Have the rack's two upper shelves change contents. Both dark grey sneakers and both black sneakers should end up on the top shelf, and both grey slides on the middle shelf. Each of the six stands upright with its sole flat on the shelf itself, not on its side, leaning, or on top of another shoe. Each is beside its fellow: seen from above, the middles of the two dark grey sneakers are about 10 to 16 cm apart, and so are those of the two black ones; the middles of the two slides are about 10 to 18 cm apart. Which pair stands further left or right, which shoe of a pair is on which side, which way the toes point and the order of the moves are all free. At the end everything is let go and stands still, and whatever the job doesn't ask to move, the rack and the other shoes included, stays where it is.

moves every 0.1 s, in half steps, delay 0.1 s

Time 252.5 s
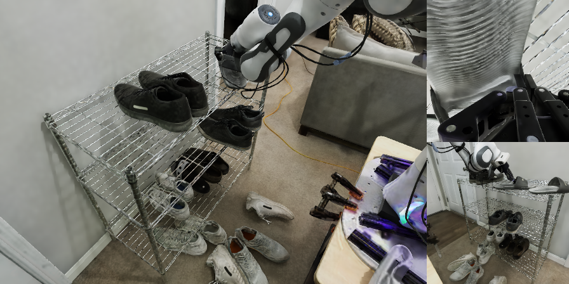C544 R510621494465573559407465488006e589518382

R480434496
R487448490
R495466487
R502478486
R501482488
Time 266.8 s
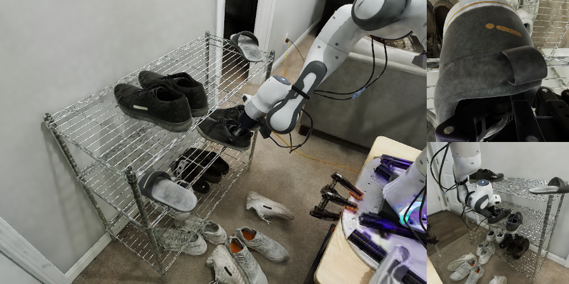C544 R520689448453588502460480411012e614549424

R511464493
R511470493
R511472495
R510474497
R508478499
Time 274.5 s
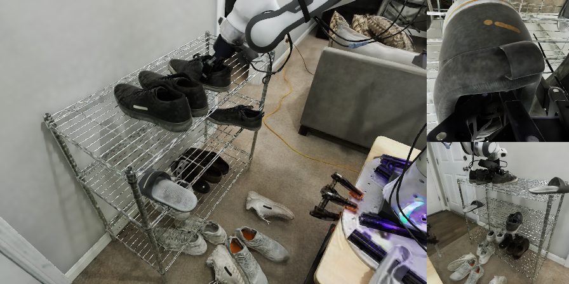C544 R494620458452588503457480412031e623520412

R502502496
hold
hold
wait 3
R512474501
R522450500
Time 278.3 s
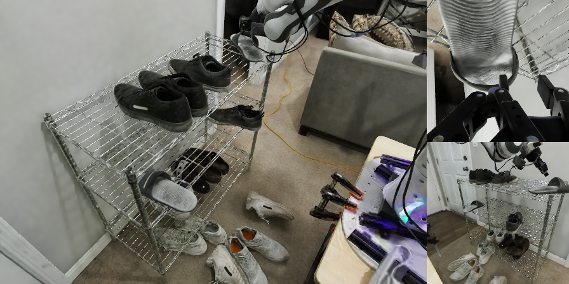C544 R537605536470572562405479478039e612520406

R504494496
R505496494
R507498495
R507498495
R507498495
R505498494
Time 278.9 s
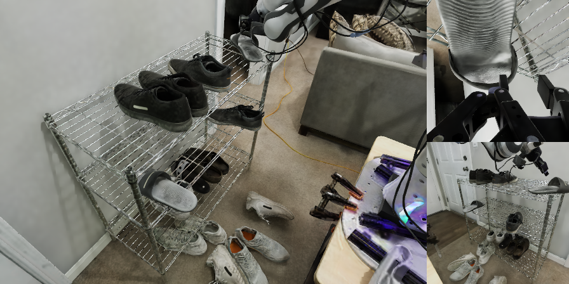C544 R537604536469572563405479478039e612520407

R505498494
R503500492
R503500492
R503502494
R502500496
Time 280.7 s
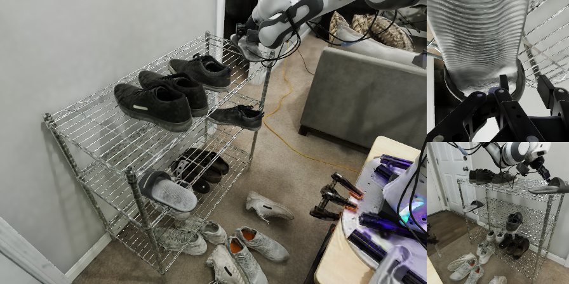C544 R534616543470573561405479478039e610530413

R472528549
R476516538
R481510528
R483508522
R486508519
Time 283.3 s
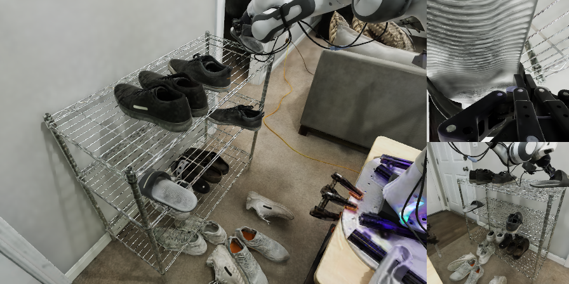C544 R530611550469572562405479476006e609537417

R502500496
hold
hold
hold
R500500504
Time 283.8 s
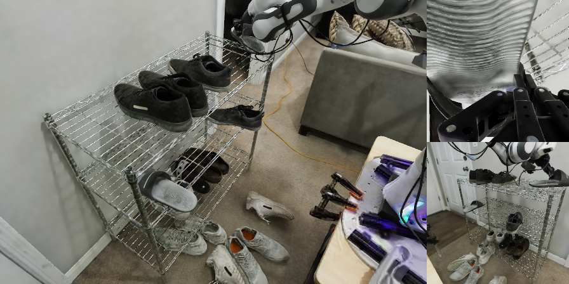C544 R530611549469572562405479477006e610534416

R500500504
R500500504
R500500504
R500500504
R498500504
R512494481
R525490458498500500493
R543486420
R557478388494500499493
R573474353492500497493
R581472330490500497493
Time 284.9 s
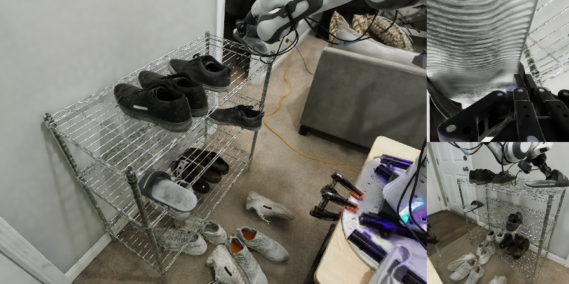C544 R535610539468573560405479476006e613525410

R589472313490500497493
R593474301490500497493
R593478297490502497493
R591482295488502497493
R583492294486502498493
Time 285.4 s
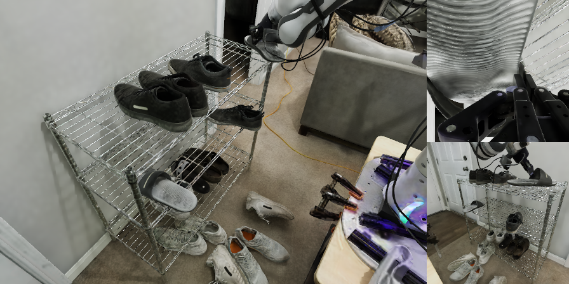C544 R548607510470578555405480476006e621505393

R577500295486500498493
R567518300484500498493
R556532303484498498493
R541552311482498500493
R530568320480500500493
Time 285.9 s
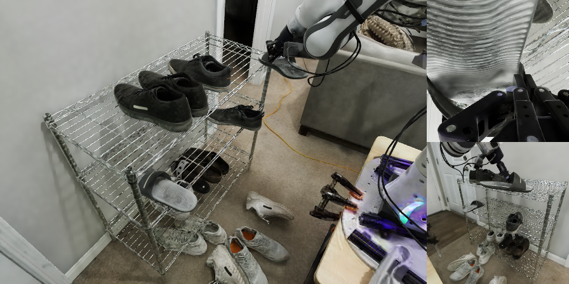C544 R559613476472585545405482476006e628494376

R518584335478500500493
R507596348478500500493
R495608365478500500493
R484618375478500502493
R466628388478498502493
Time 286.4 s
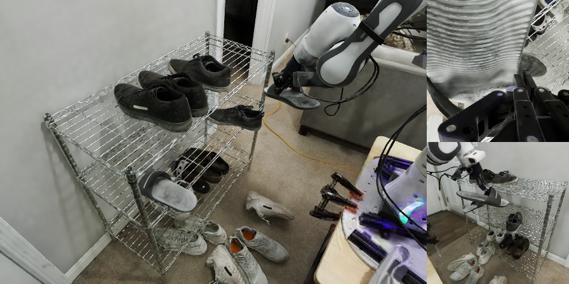C544 R562632447475592531405482476006e627494373

R453636396480498502493
R434638406486494500493
R417638412490492501493
R392632423498488502493
R374626438504484502493
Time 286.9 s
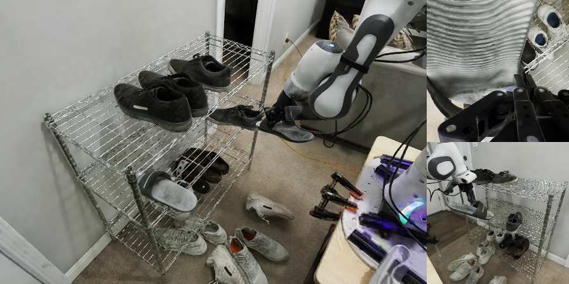C544 R553655426475595519406481471006e611502379

R354614453511480505493
R343608464517476508493
R332596477523472511493
R326586487527470513493
R320576494530468515493
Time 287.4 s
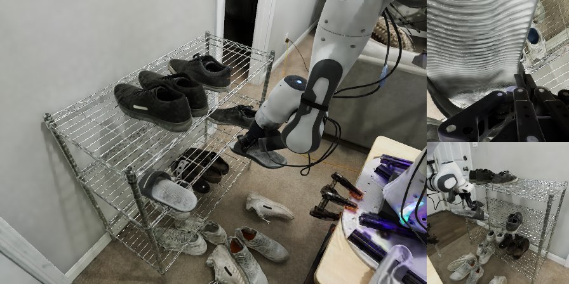C544 R526672414468593520413480455006e587520377

R315568499534468518493
R310564503534468520493
R309562503534466522493
R307562502533466526493
R306562504533466528493
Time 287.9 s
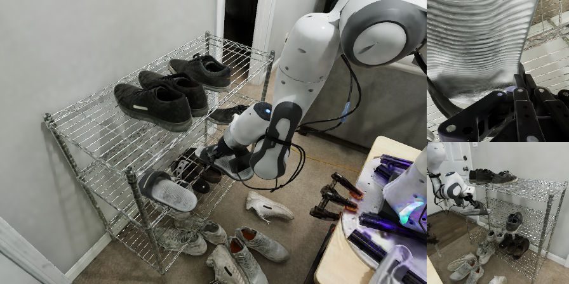C544 R498680411456586526425481437006e572538368

R320560506529470527493
R334558506525472525493
R370552512520480520493
R399546517516486518493
R434532515513492513493
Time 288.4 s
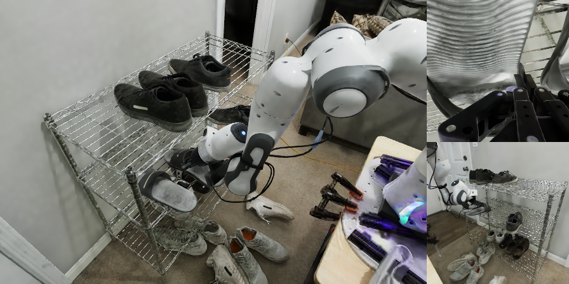C544 R471690410442576528438482423006e565560365

R456522511509494509493
R471512507507496507493
R479508504506496505493
R484508502506498505493
R488508501504498504493
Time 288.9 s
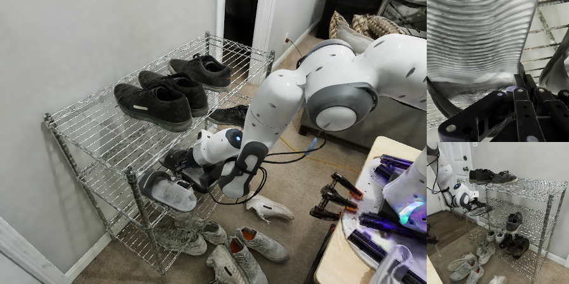C544 R467692412440574529440482422006e564568365

R488506501504498504524
R490506501504498504524
R490504501504498502524
R494504499504498502514
hold
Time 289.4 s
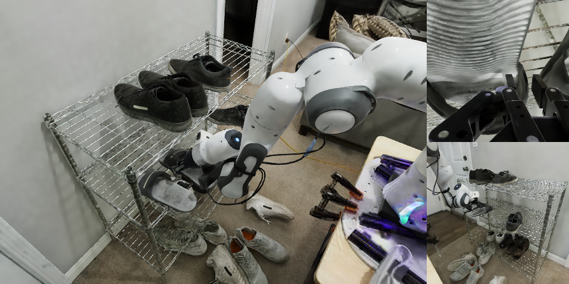C544 R465693412439573529441482421031e564569365

hold
hold
hold
hold
hold
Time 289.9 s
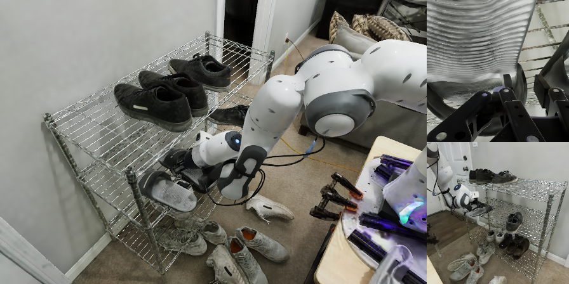C544 R465693412438573530442482421031e564569364

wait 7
R522484486498500498500
R541470474
R580464473497500488500
R611460476496500479500
R650464493496498465500
R678468506497496455500
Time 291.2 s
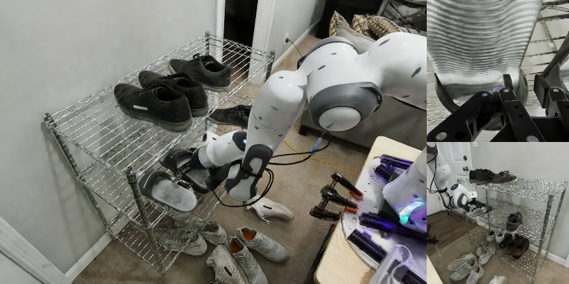C544 R474692410440574530441484421031e564563363

R695470522498496449500
R704472533496496445500
R691464554494496449505
R677456574491496453505
R652444598490494461500
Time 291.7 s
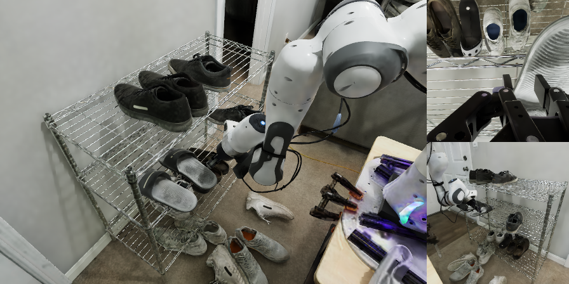C544 R507689420464588532439503421036e570544368

R632436615490494467500
R608428629491494473500
R590426633491494477500
R576428631490492483500
R565430634491490487500
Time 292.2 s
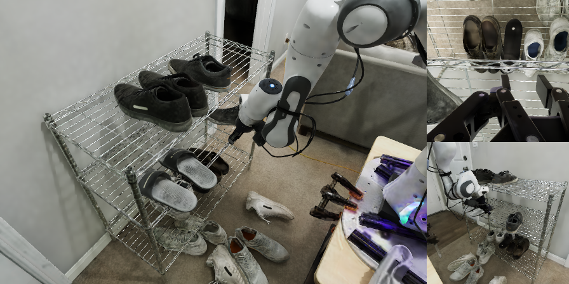C544 R528679447478593529441511420036e583531386

R563438640497488492500
R566444646501486494500
R574462645508480503500
R581476642511476509500
R586498632518470522500
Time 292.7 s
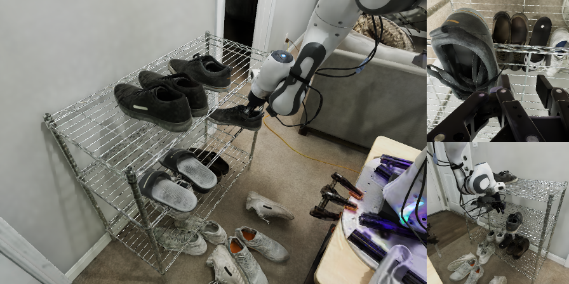C544 R543670475478593531446514417036e601528405

R586518626522468533500
R559534601521472532500
R529542582517476528500
R494528552512484519500
R470510531509488513500
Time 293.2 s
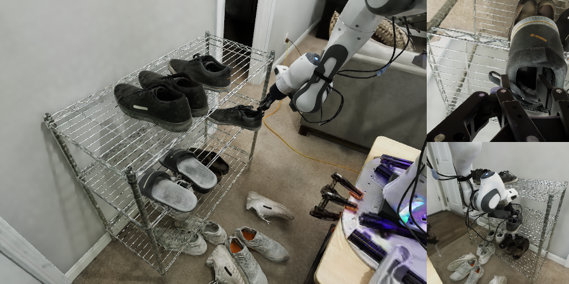C544 R559675493460584536455516412036e619536421

R462496516505490509500
R467488508503492506500
R477486507504494504500
R487488509502494502500
R493490507
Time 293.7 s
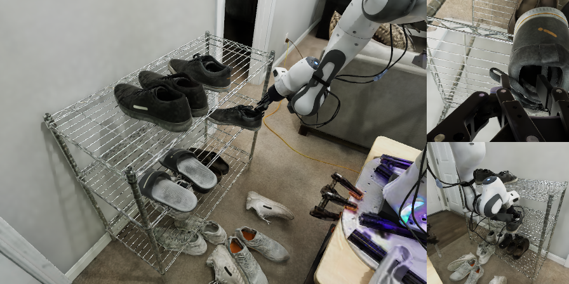C544 R554675495456582537457517411036e621541424

R497494506
hold
R502504500
R500506496
R498504496
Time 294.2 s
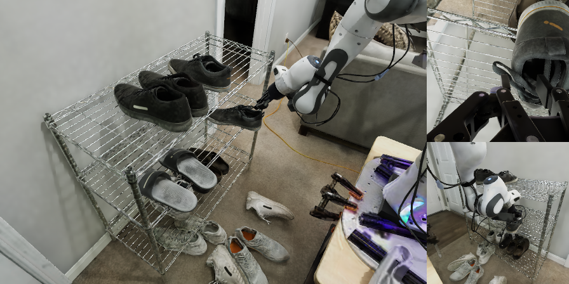C544 R554675496455581536458517411036e623541424

hold
hold
hold
hold
hold
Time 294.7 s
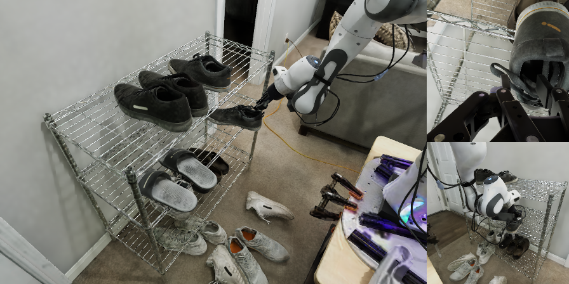C544 R554675495455582536458516411036e622542425

R491518507
R480536516
R469556525
R458572532
R454576533
R454576535
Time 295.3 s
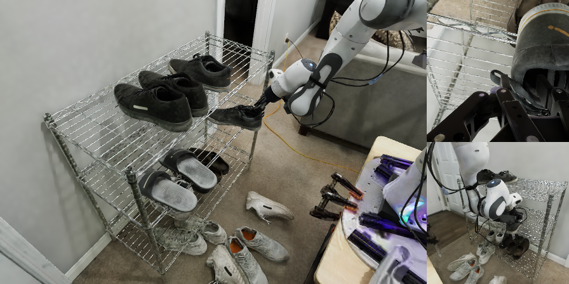C544 R551682498456583535459516410036e621549426

R460562532
R469550529
R477532524
R484520518
R489512511
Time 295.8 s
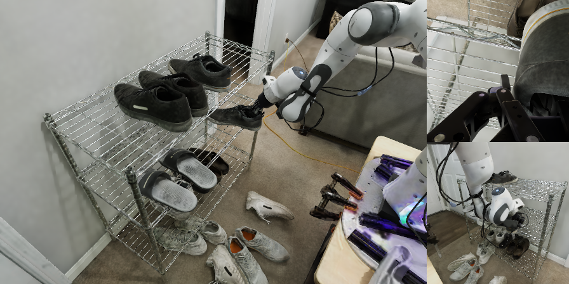C544 R546691502456582535458516411036e620559428

R491508507
R492506503
R494506501
R494506501502500500464
R496506502502500500464
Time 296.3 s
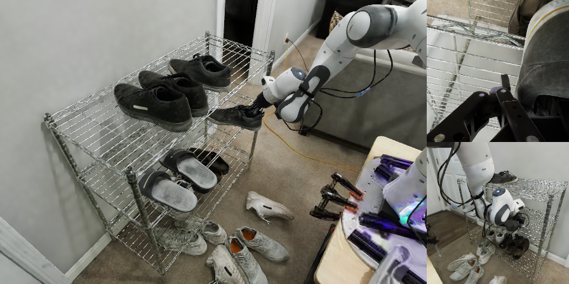C544 R545691502455582536458516411033e619560428

R498504502502500500467
R500502502502500500477
R502500502502500500487
R502500502502500500488
R508488497502500500488
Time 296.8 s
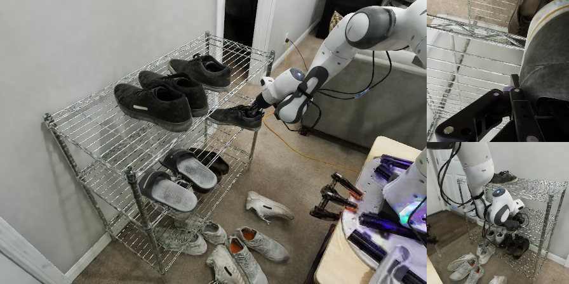C544 R545692503456582536458517411012e619561428

R517474492
R528456483
R539436476
R535438476
R524440481
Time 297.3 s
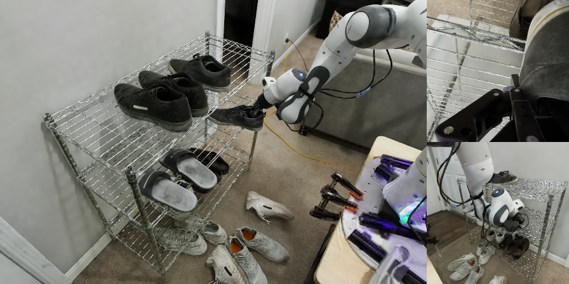C544 R548690502456582537459518411012e619559428

R514450483
R508458485
R506464487
R505466489
R505470491
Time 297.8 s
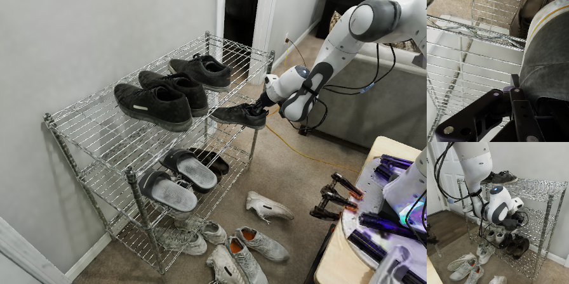C544 R549687501456582537459518411012e619554427

R507478491
R507488493
R505498494
R500504498
R498506500
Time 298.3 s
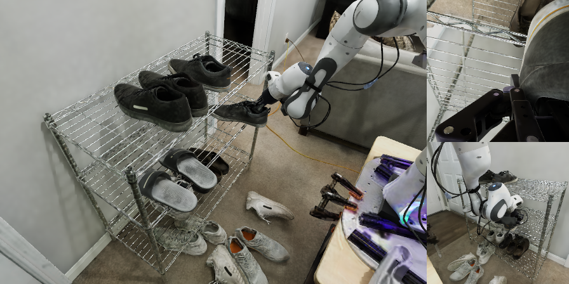C544 R550683499456582537458517411012e620550426

R496504502
R494504503
R494504503
R494504503
R494504503
R494504503
R494504503
R513488489498504498490
R533472476497506494490
R566440449494514485490
R595410424491520477490
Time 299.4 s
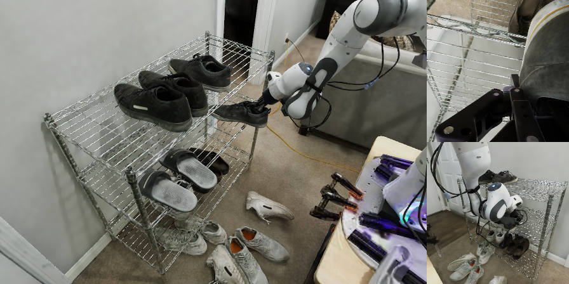C544 R552683498457582536457516411012e619546424

R617380404487528468490
R627358389486532466490
R634346380484534466490
R639342375482534466490
R639338373483530472490
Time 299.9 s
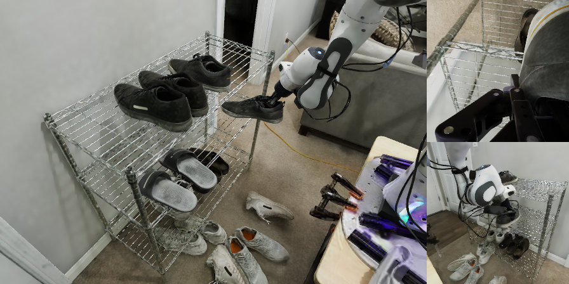C544 R568664486475590537447519417012e617522409

R637338374485528476490
R628334378490524483490
R622330379491520487490
R610326383496514496490
R599322384500510500490
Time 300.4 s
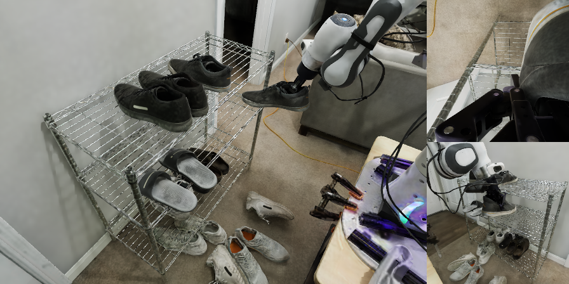C544 R586636471488593536438521424012e629498381

R580326396504502504490
R563330406505498507490
R519356436505496509490
R480382460505496513490
R426426500502494514490e529500475
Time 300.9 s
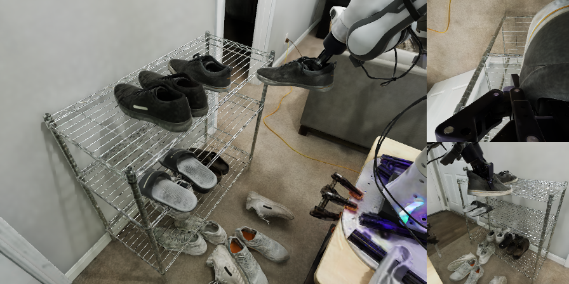C544 R593606463484589542436523427012e644489354

R386464531500494514490e483500544
R360500561497494512490
R346524585497498512490
R339544605497500510490
R338556613499500510490
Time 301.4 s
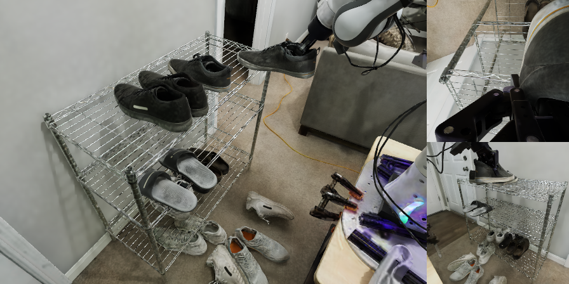C544 R570601471475586544437520425012e639490360

R338560617499500508490
R336560616499500508490
R334558616501498508490
R334556616501498510490
R347554608501500510490
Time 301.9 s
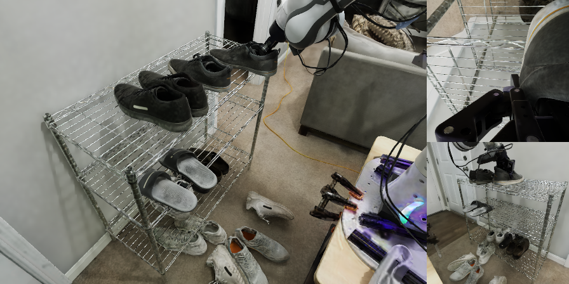C544 R543610489470584544437517424012e619499381

R360554599501500508490
R397552575501500508490
R426548554501502506490
R456534533
R476520519
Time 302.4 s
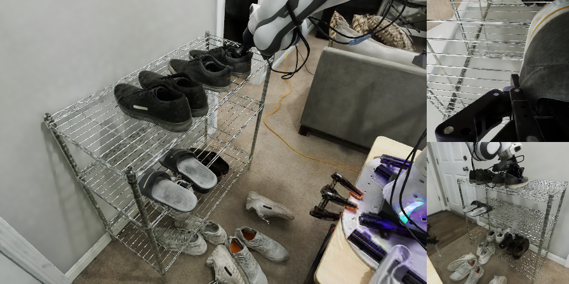C544 R525620501466583545437517424012e607511394

R487506511
R491506505
R494506503
R494506501
R494506501498502502519
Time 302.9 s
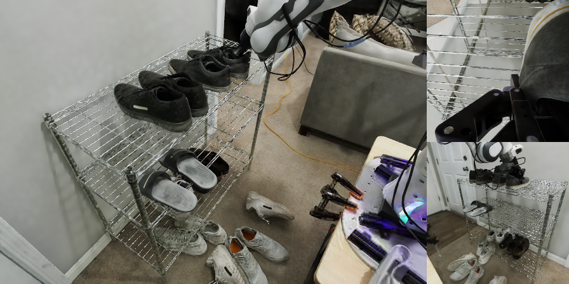C544 R524620502466582546437517424012e606514395

R494504501498502502519
R494504501498500502518
R498508498498500500510
R505514494
R505512494
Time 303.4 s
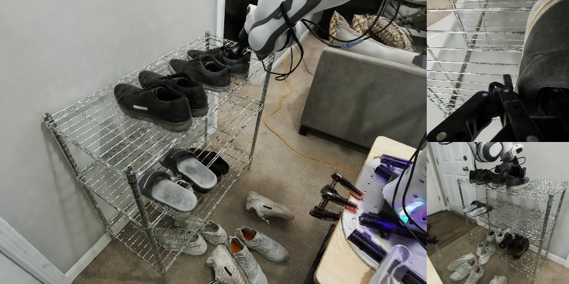C544 R522619503465581546435515425031e605514395

R504508496
R504502496
R504498498
R504498498
R504498498
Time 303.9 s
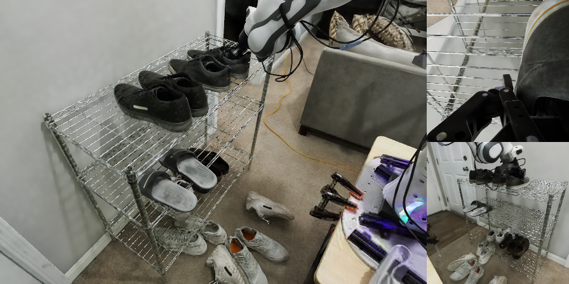C544 R523621503465582546436515424031e605514395

R504498498
R504498498
R504498498
R504498498
R504498496
R502498496
R502498496
R502498496
R510474483
R519448472
R531414453
R543390438
R552382427
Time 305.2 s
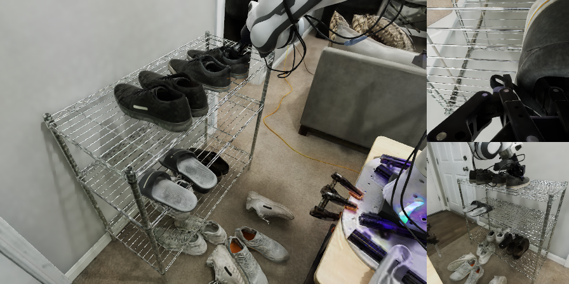C544 R525611500465581547436515425031e609509390

R559386420
R563408421496500498540
R565430425498500496540
R550462445498500496540
R534484464498500496536
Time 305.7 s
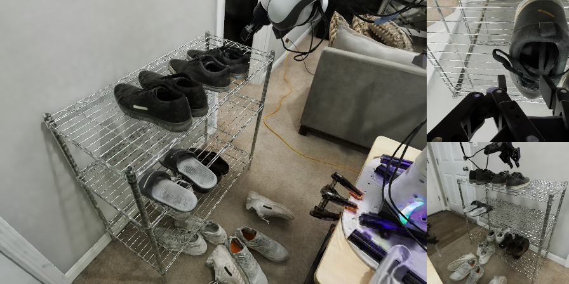C544 R533593490465582546437515424053e619498379

R518500480498500498526
R507506491500500498517
R502506496500500498508
hold
hold
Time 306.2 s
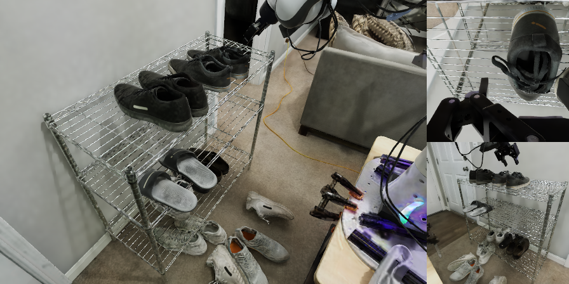C544 R536593487465582545437515424079e622496375

hold
hold
hold
hold
hold
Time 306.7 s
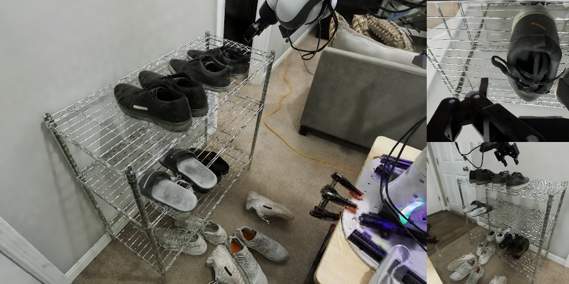C544 R536593487466582545437515424079e622496375

hold
hold
hold
hold
hold
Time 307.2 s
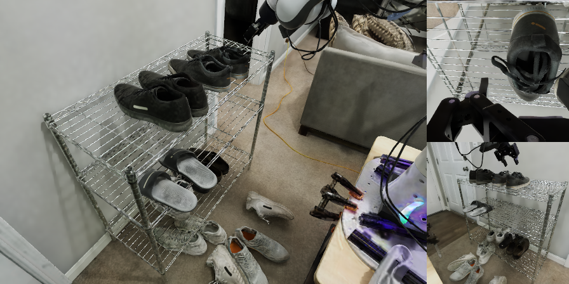C544 R536593487466582545437515424079e622496375

hold
hold
hold
hold
hold
